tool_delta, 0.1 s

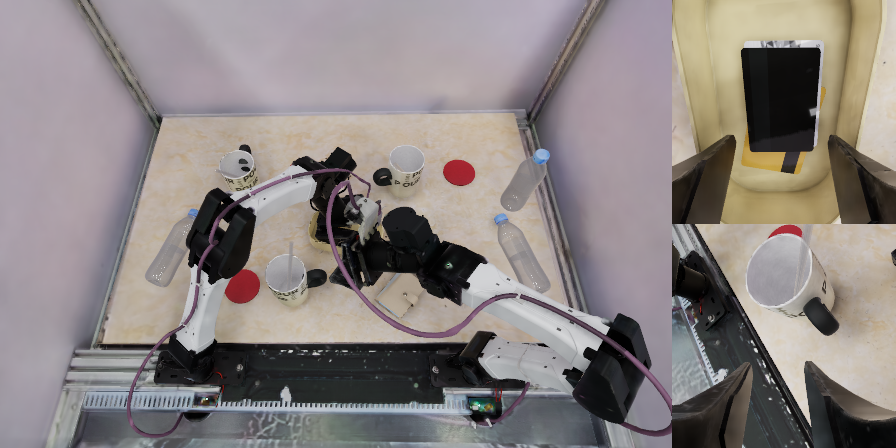R -20 759 309, -84 47 25, 48 46 75, 39. L -25 930 485, 40 91 -12, -25 -2 -97, 69. Camera 966, -3 88 48, 100 4 0

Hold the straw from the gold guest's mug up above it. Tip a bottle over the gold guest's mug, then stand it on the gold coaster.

R504501503500502500499 L501500494501500500501
